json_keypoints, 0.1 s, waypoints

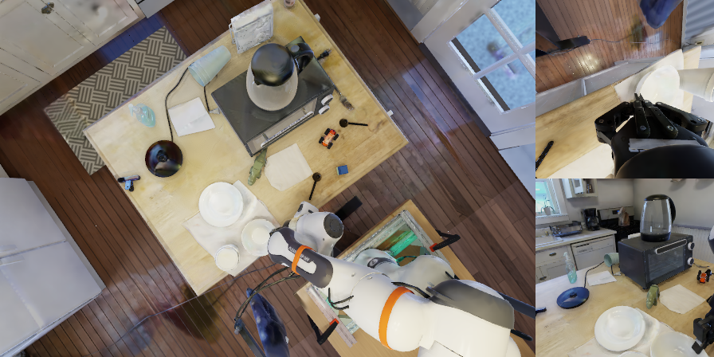R 349 207 45, 14 44 -89, 30 84 46, 3. Camera 493 142 1126, 3 -3 -100, -62 -78 1
{"arm": {"points": [332.8, 154.1, 151.2, 345.9, 196.9, 39.3, 352.9, 216.5, 50.0]}}

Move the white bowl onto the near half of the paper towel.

{"arm": {"points": [332.1, 154.6, 148.2, 347.4, 197.5, 36.7, 353.6, 214.5, 46.0]}}
